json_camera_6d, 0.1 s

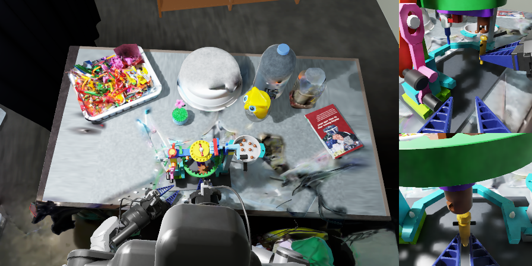R 15 189 1291, -14 -70 70, 99 -10 10, 12. L -100 228 1263, 72 -51 47, 67 69 -29, 29. Camera 1326, 2 -40 -91
{"right": {"position": [0.015, 0.189, 1.291], "rotation": [0.004, -0.705, -0.709, 0.990, -0.096, 0.101], "gripper": 0.012}, "left": {"position": [-0.100, 0.228, 1.263], "rotation": [0.171, -0.523, -0.835, 0.667, 0.685, -0.292], "gripper": 0.029}}

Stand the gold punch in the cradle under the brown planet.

{"right": {"position": [0.014, 0.187, 1.291], "rotation": [-0.026, -0.692, -0.721, 0.990, -0.117, 0.077], "gripper": 0.000}, "left": {"position": [-0.100, 0.228, 1.263], "rotation": [0.172, -0.523, -0.835, 0.667, 0.686, -0.292], "gripper": 0.030}}
